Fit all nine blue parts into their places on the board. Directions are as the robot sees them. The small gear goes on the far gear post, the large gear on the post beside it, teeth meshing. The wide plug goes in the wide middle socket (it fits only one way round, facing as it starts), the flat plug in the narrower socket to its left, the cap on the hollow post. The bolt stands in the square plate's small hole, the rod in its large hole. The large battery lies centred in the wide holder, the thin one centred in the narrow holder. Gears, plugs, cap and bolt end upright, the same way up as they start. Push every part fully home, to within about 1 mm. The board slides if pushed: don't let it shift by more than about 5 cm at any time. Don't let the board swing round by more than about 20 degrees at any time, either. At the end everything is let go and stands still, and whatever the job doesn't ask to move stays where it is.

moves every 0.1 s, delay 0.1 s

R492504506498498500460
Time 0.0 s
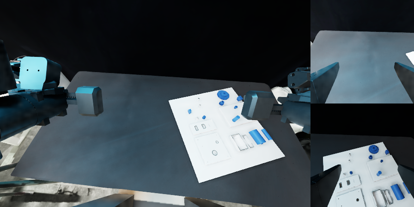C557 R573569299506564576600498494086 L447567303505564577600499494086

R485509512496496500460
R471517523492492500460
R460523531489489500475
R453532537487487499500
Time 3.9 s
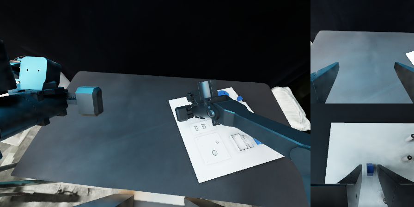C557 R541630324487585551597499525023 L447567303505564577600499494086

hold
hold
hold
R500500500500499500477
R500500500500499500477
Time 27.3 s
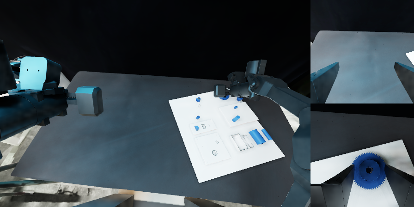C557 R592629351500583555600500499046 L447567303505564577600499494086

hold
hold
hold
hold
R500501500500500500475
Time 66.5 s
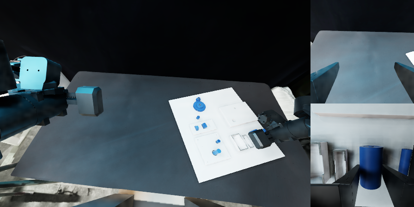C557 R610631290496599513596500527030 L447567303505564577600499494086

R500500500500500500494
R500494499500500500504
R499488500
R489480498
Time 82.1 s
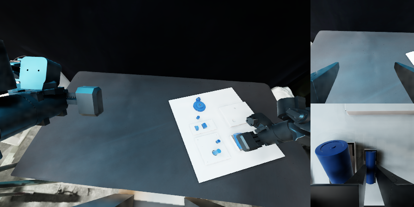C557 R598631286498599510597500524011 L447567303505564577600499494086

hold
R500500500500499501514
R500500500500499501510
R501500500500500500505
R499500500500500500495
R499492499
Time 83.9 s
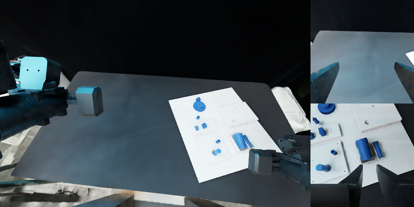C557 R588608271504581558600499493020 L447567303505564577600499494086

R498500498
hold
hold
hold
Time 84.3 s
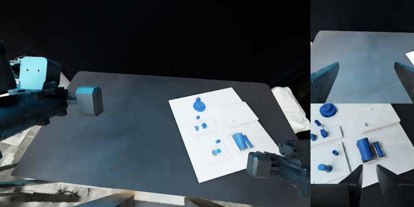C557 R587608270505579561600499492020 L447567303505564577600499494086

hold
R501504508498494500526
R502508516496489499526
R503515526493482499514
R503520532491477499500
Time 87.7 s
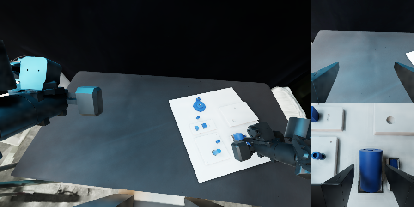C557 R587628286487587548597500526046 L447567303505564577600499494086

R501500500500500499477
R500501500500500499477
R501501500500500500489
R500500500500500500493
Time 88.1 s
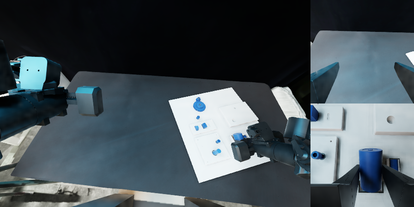C557 R587628286488587548597499526030 L447567303505564577600499494086

R501499500500500500493
R500500500500500500493
R500492500
R499484500
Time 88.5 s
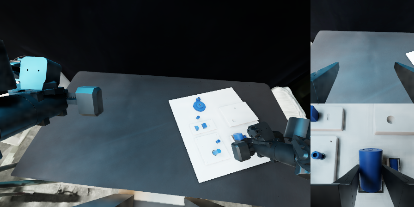C557 R587628286488587548597500526030 L447567303505564577600499494086

R499479500498500499490
R500479500495500499490
R500492499485501497504
R500505498476501495500
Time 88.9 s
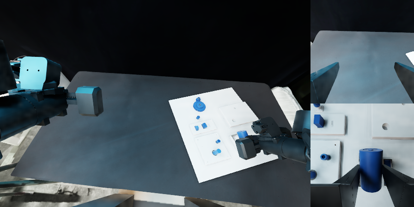C557 R587621286489590543597499526029 L447567303505564577600499494086

R500510498476501494500
R500509498480501495500
R500505499489501498500
R500502499497500499500
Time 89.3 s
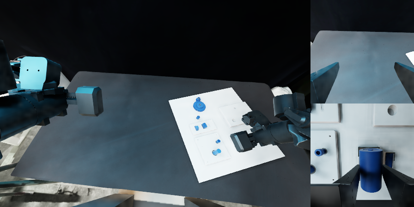C557 R587624286497599515597500524029 L447567303505564577600499494086

hold
hold
hold
hold
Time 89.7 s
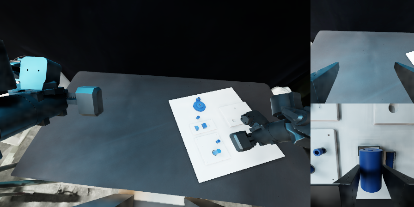C557 R588624285497599514597499524029 L447567303505564577600499494086

R499501501501501501500
R499502501502503502500
R499503500502502501500
R499505500
R499503500
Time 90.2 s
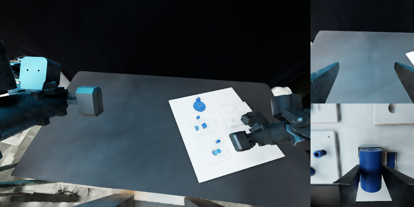C557 R587625286496599516598500522029 L447567303505564577600499494086

R500503500
R500504499
R500505499
R500504500
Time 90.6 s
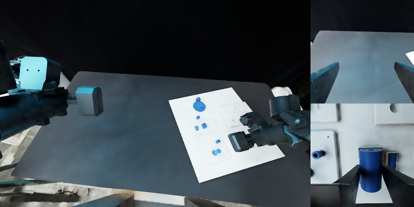C557 R587626286496599516597500522029 L447567303505564577600499494086

R500505499
R500506499
R499506499
R499506500
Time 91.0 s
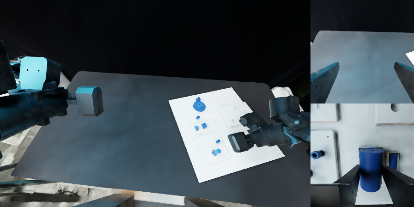C557 R587627286496599517597500522029 L447567303505564577600499494086

R500507499
R500506499
R500506499
R499504498
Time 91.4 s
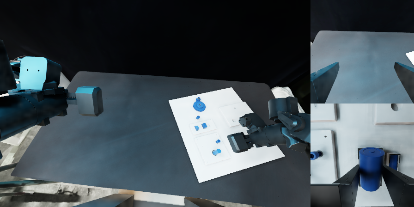C557 R587628286496598517597500523030 L447567303505564577600499494086

R499503499
R499503499
R500502499
R499503499
R500502500
R499503499
R499503499
R499503498
R499503499
R500503499
R500502499
R500500500
R499497500
R499499500
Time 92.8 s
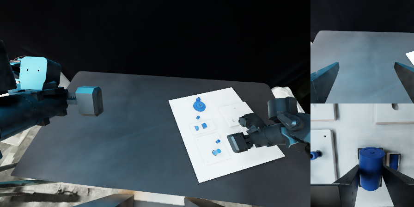C557 R587628286496599516597500523030 L447567303505564577600499494086

R500501500
R499502500
R499502500
R500502499
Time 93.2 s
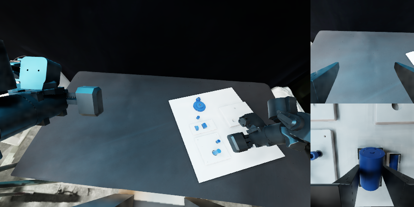C557 R587628286497599516597500523030 L447567303505564577600499494086

R500503498
R501503499
R499504499
R499503500
R499502500
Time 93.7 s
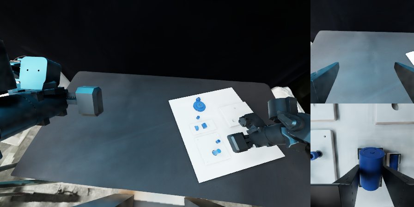C557 R587628286496599517597500523030 L447567303505564577600499494086

R499502500
R500502499
R500503499
R500502499
R499502499
R500503499
R500502499
R500502499
R499502500
R499502500
R500502499
R500500499
R500497499
R499499500
R499501500
R499502500
R500502500
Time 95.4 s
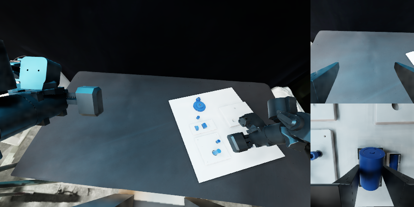C557 R587628286496599516597500523030 L447567303505564577600499494086

R500502499
R501502499
R500503499
R499503500
R499503499
R499502499
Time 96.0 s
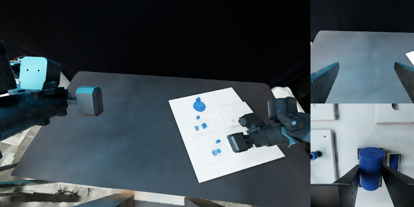C557 R587628286496599517597500523030 L447567303505564577600499494086

R499502500
R500502499
R499502500
R500503499
R500502499
R500502499
R499502500
R499503499
R499502500
R500502499
R500502499
R500502499
R499502500
R499502499
R500500499
R500497499
R500499500
hold
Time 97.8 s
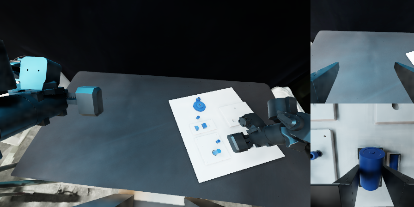C557 R587628286496599516597500523030 L447567303505564577600499494086

R499502501
R498502501
R500502499
R501502499
R500503499
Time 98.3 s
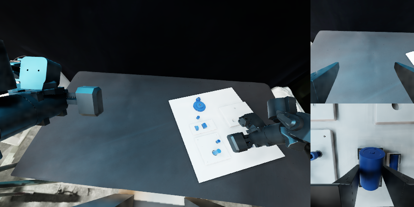C557 R587628286497599516597500523030 L447567303505564577600499494086

R499503499
R499503499
R499502500
R499502499
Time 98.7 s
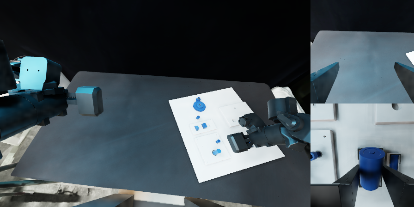C557 R587629286496599517597500522030 L447567303505564577600499494086

R500502500
R500502500
R500502499
R500502499
R499502499
R499502499
R500502500
R500502499
R500502499
R499502500
R500498499499499500500
R500494499498498499500
R501492499493499497500
R500491500488499496500
R500493499484500496500
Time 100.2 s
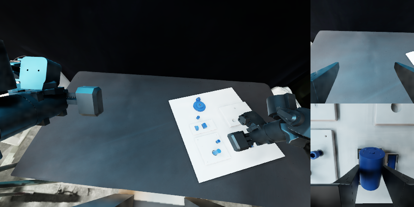C557 R588626286499599511597499525030 L447567303505564577600499494086

R499495498482500496500
R500498498484500496500
R500499498486500496500
R500500499492500498500
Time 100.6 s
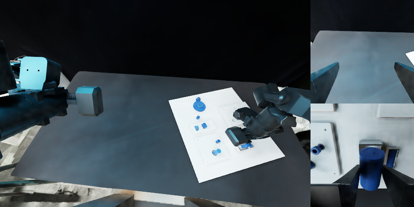C557 R587625285504599488597499525030 L447567303505564577600499494086

R500500499497500499500
hold
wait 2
R500502500
R500504500
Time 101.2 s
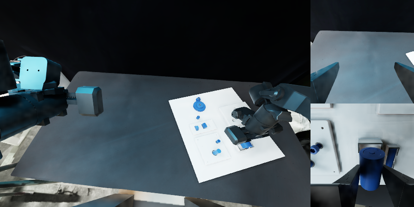C557 R588625285506598483597499525030 L447567303505564577600499494086

R500504500
R500505500
R500505500
R500505500
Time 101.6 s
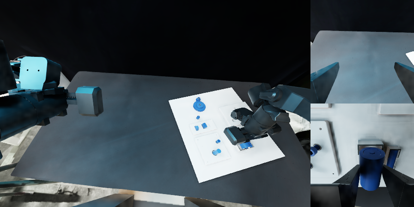C557 R588626285506598483597499525030 L447567303505564577600499494086

R499504500
R499503500
R499503500
R499504500
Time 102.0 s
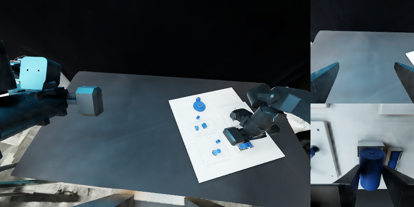C557 R588628285506598483597499525030 L447567303505564577600499494086

R500504501
R500505500
R499502500
hold
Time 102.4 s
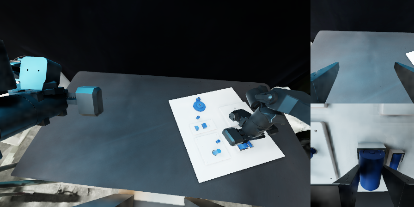C557 R588629285506598483597499525030 L447567303505564577600499494086

hold
hold
R500500500500500500514
R500500500500500500510
R500500500500500500505
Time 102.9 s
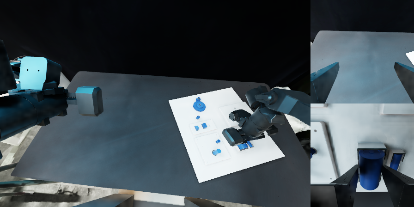C557 R588629285506598483597499525039 L447567303505564577600499494086

R501500500500500500495
R500492500
R499483500
R500470497505503501500
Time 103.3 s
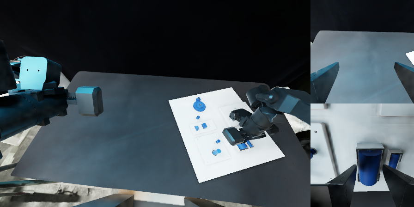C557 R588628285506598483597498525039 L447567303505564577600499494086

R499461494510505502500
R500459489516508503500
R499463486520510503500
R499476485525511503500
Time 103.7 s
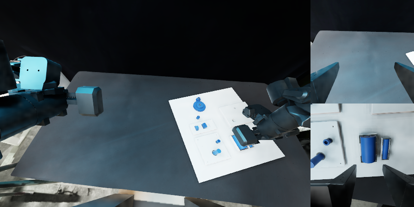C557 R587613282502600499599498517039 L447567303505564577600499494086

R499487484528511503500
R499496482528510503500
R500497483527509502500
R499499485524507501500
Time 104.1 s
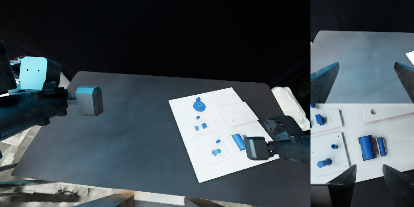C557 R587608275501594535600498501039 L447567303505564577600499494086

R499499487522506500500
R499499491516504500500
R500500493510502500500
R500499497505501500500
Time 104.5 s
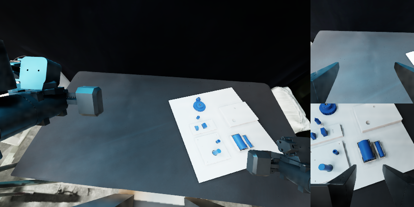C557 R587607271504581559600500493039 L447567303505564577600499494086

hold
hold
hold
hold
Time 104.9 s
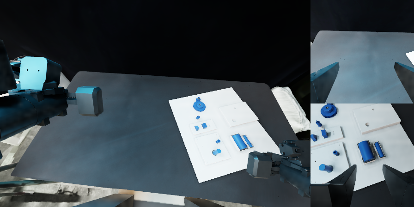C557 R587607270505579561600500492039 L447567303505564577600499494086

hold
hold
hold
hold
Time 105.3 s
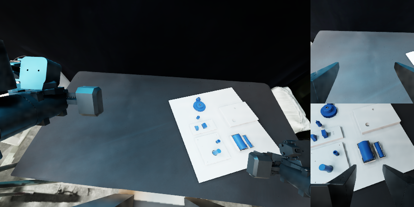C557 R587607270505579561600500492039 L447567303505564577600499494086

hold
hold
hold
hold
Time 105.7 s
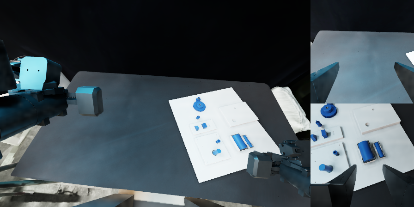C557 R587607270505579561600500492039 L447567303505564577600499494086

hold
hold
hold
hold
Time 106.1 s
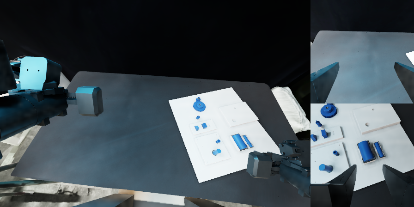C557 R587607270505579561600500492039 L447567303505564577600499494086

done
